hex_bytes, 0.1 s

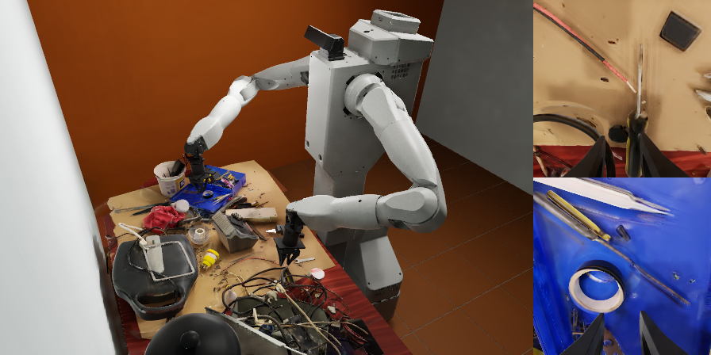R -294 1061 1456, 9 99 -7, -49 -2 -87, 27. L 67 1086 1029, -18 97 -16, 94 21 26, 27. Camera 1134, 0 56 83, 100 0 0

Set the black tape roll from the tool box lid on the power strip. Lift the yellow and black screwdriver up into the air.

7FF806841800800800B377EF80E8787E0800802B02
